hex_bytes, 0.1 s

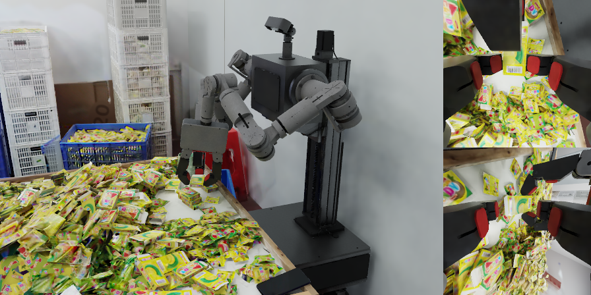R -98 747 1767, -3 65 -76, -2 -76 -65, 106. L -94 777 1697, -12 97 21, 99 13 -6, 25. Camera 883, 0 34 94, 100 0 0

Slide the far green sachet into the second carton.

8098558557F88017FE00C8067FE800800800800DA0
